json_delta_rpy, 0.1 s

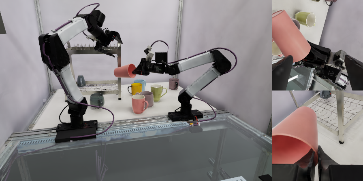R 201 -39 247, 73 68 0, 66 -71 -26, 4. L 213 68 386, 59 -56 -58, 26 -55 79, 90. Camera -824 188 469, 92 -22 -31, -23 -97 0

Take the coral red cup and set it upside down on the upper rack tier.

{"right": {"position": {"x": 0.5, "y": -1.8, "z": 2.9}, "rotation": {"roll": 1.5, "pitch": -1.8, "yaw": 0.0}, "grip": 0.00}, "left": {"position": {"x": 0.2, "y": 0.9, "z": -0.5}, "grip": 1.00}}
